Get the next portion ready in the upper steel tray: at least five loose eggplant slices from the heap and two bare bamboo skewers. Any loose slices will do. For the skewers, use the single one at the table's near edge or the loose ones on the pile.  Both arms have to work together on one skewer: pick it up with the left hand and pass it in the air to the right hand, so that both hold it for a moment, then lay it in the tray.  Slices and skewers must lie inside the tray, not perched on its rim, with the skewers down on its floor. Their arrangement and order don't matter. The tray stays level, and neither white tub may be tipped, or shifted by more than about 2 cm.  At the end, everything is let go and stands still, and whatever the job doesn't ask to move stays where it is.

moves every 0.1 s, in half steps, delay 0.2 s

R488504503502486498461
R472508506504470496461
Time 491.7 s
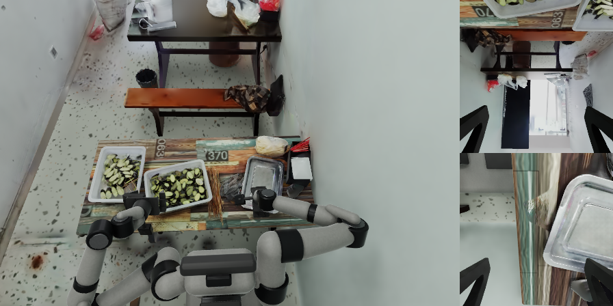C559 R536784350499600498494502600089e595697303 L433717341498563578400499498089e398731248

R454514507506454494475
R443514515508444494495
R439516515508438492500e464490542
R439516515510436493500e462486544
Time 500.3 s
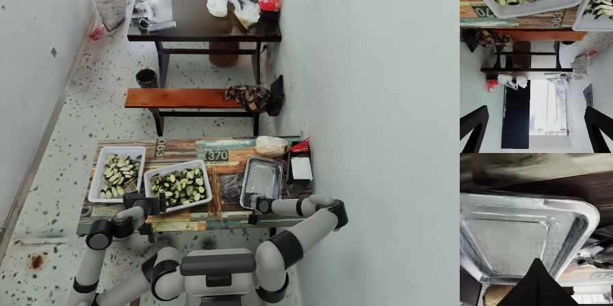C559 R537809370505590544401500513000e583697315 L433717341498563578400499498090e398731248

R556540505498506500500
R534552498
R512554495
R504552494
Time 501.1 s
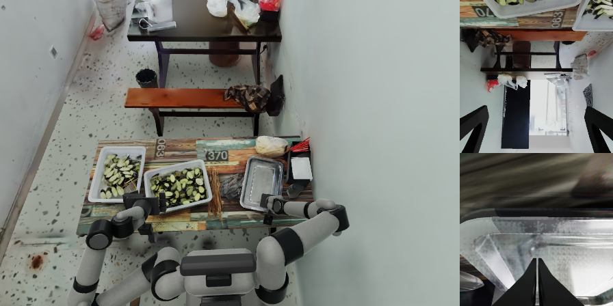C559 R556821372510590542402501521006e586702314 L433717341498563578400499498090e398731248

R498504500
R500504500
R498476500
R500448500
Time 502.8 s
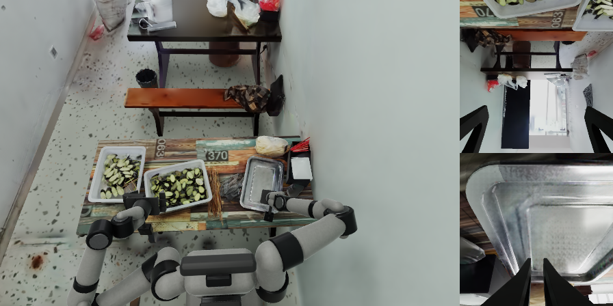C559 R555809373508590544402500519011e587694310 L433717341498563578400499498090e398731248

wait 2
R472494494498496500539
R445490489496494500539
R405482485492488502525
R379478483490484503506
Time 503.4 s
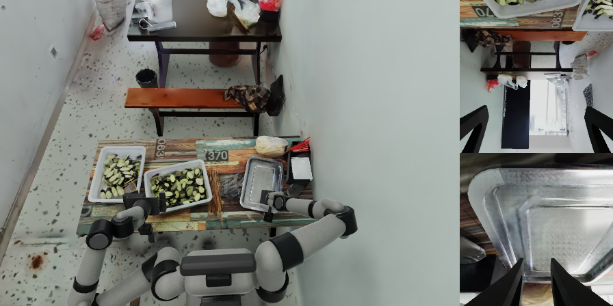C559 R553808372509590542402501519034e587694310 L433717341498563578400499498090e398731248

R365472485490484503500
R367470487492484502500
R365472483492484504500
R365474481490484503500
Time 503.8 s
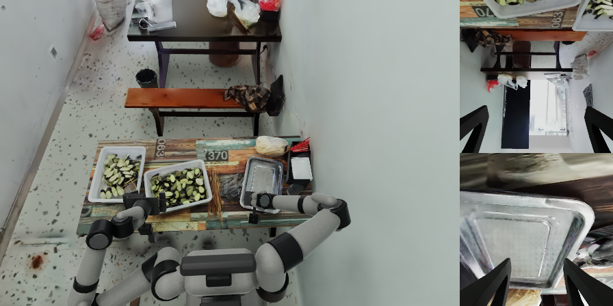C559 R531804367505593536401501510049e582694316 L433717341498563578400499498090e398731248

R369474481490484503500
R371474481492484504500
R401482483494488502500
R427486488494490502500
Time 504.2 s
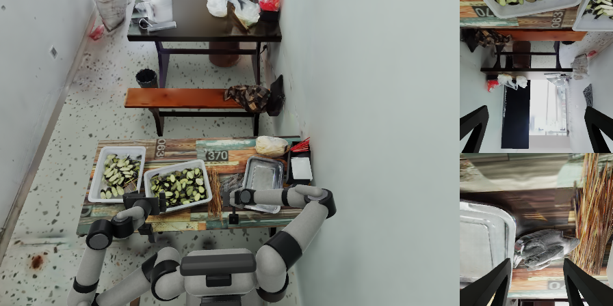C559 R506799363501596529400501500049e574696324 L433717341498563578400499498090e398731248

R462496494496494502500
R490500505
R500504504
R500504504
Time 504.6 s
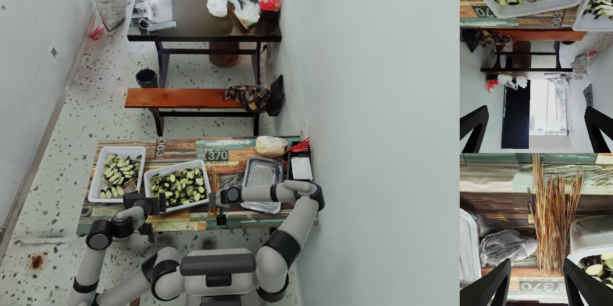C559 R493796361498597526400500493049e568698329 L433717341498563578400499498090e398731248

R500504504
R500502504
R500502504
R498500504
hold
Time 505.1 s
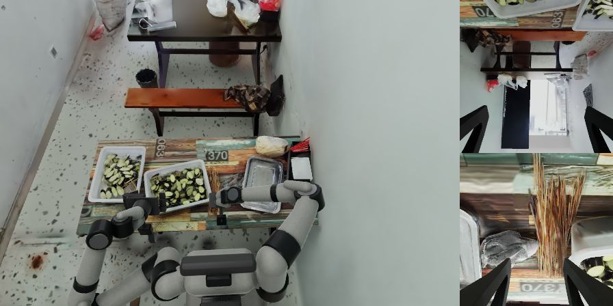C559 R493796361498597526400500494049e568698329 L433717341498563578400499498090e398731248

hold
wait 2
R499506526500500502462
R497512548498500504462
R495522582498500508476
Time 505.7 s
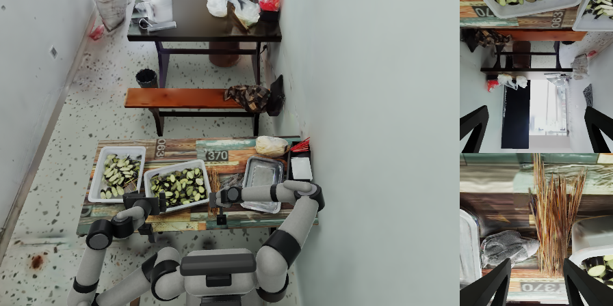C559 R493797362498597526400500494042e567699329 L433717341498563578400499498090e398731248

R487528593495498510500
R488532606495498512500
R484534603495496512500
R484536603495496512500
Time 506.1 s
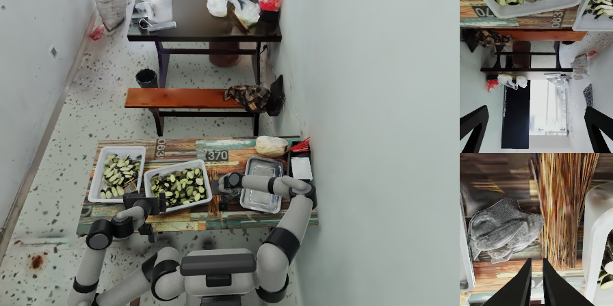C559 R494801381494597524400495495010e562704333 L433717341498563578400499498090e398731248

R480536601493496512500
R474554575495496510500
R465574546496496508500
R462576504494494504500
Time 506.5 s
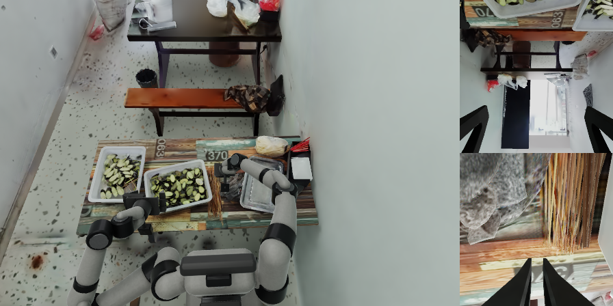C559 R494807405487596523401487495010e549714338 L433717341498563578400499498090e398731248

R463560486496496502500
R473528488
R486508493
R492498498
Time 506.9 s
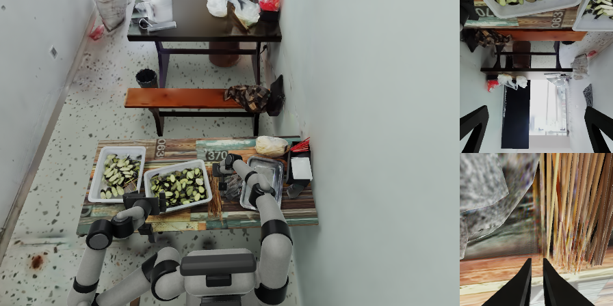C559 R489820408485597521401486494010e532722339 L433717341498563578400499498090e398731248

R496498498
R496498498
hold
R498496502
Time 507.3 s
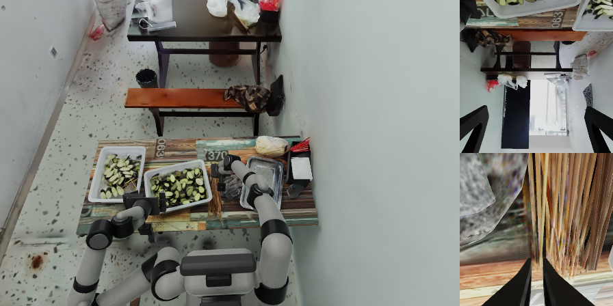C559 R488821408484597521401486493010e531722339 L433717341498563578400499498090e398731248

hold
hold
hold
R494502498500498502500
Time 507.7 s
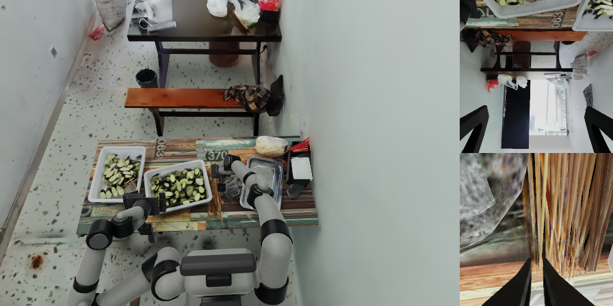C559 R488821408484597520401485493010e531723339 L433717341498563578400499498090e398731248

R492504498
R494502500
R498506498
R500510498
R502512498
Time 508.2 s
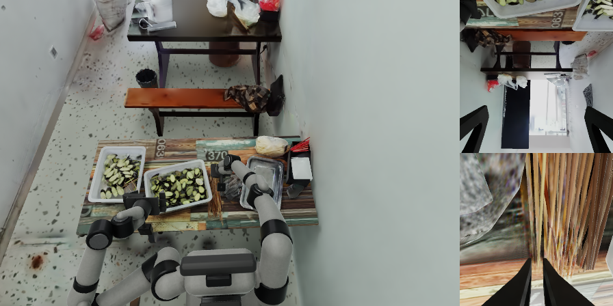C559 R487820408483596521402484492010e531723339 L433717341498563578400499498090e398731248

R502514496
R500512496
R500510496
R500510496
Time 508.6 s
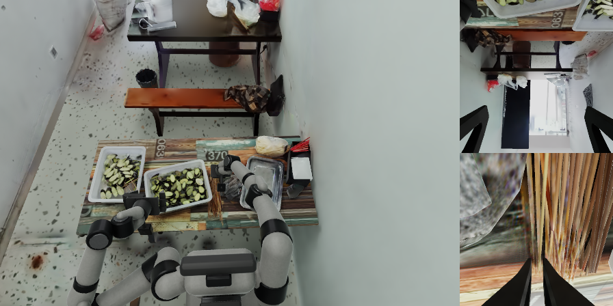C559 R488822408483596521402485492010e530724339 L433717341498563578400499498090e398731248

R502510498
R502512496
R502512496
R502512496
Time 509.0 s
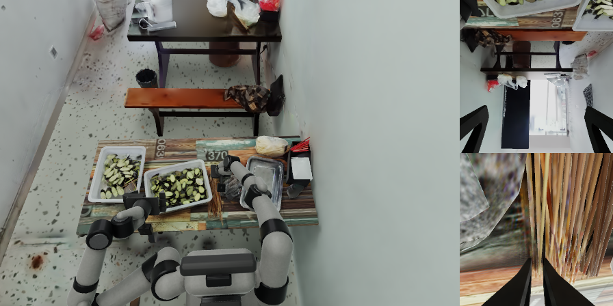C559 R487823408483596521402485492010e529725339 L433717341498563578400499498090e398731248

R502512496
R502514494
R500500500500500500500
R500500500
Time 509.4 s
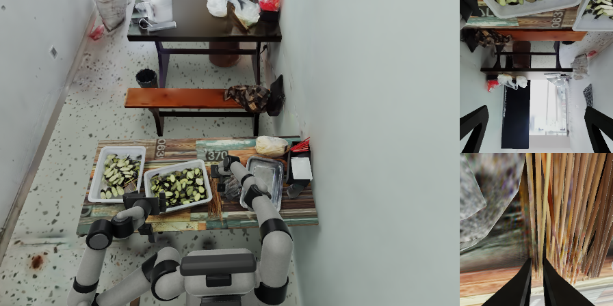C559 R487823409483596521402484492010e529725339 L433717341498563578400499498090e398731248

hold
hold
R502506498
R500506498
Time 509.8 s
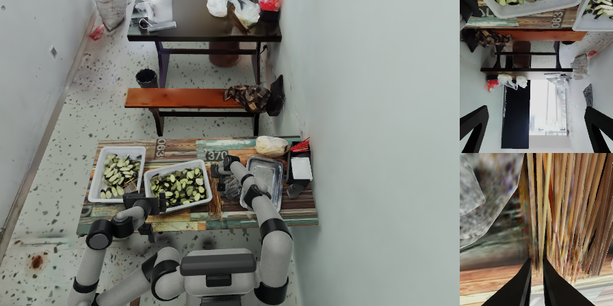C559 R487823409483596521402484492010e529725339 L433717341498563578400499498090e398731248

R500504496500500500489
R500504496500500500489
R504504498500500500496
R502504498
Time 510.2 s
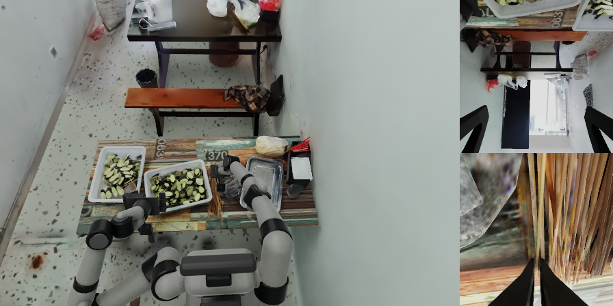C559 R487823409483596522402484491003e528726339 L433717341498563578400499498090e398731248

hold
hold
R500494500
R502484500
R502484500
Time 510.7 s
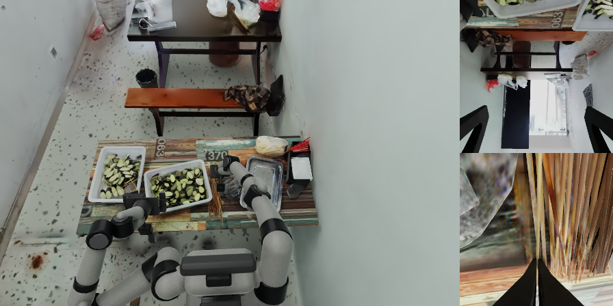C559 R486823409482596522402484491001e529725339 L433717341498563578400499498090e398731248

R505486510
R503490512
R499490510
R502492508
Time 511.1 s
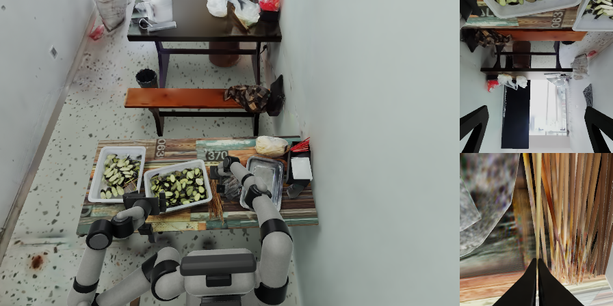C559 R486823407481596520402483491001e529724339 L433717341498563578400499498090e398731248

R504492508
R502492508
R500494506
R500496504
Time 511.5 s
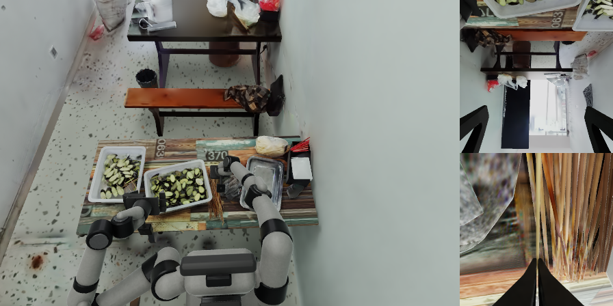C559 R486823407482596520402483491001e529724339 L433717341498563578400499498090e398731248

hold
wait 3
R500476500
R500450500
R528428510502502498499
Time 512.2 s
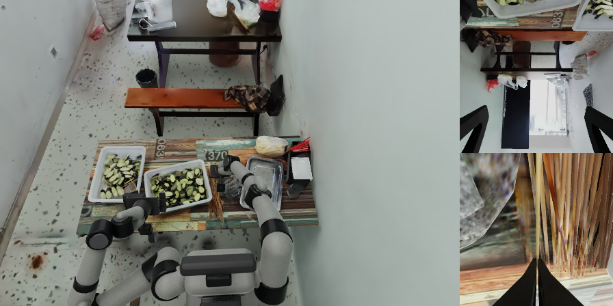C559 R486822407482596520402483491001e530723339 L433717341498563578400499498090e398731248

R561422517502506494499
R615458520503514490499
R643490520503516490499
R655508515501516490499
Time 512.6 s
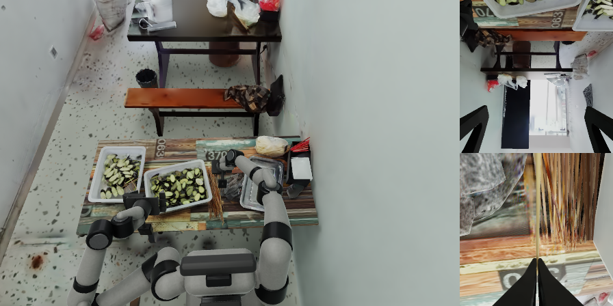C559 R492808409483596521401484493001e540715339 L433717341498563578400499498090e398731248

R650510510499516490499
R638506510498514492499
R640504510500514494499
R640504512500516494499
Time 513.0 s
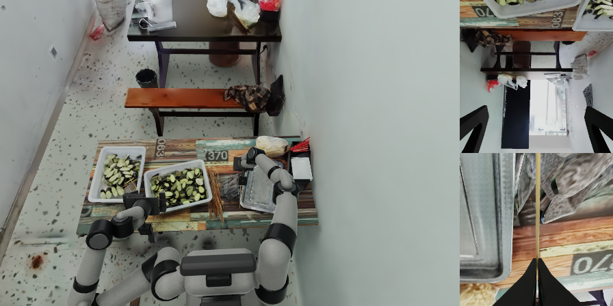C559 R522809412494597523400492505001e553712337 L433717341498563578400499498090e398731248

R648506512500516492499
R630514507498514492499
R608528498496514494499
R566546494496508498499
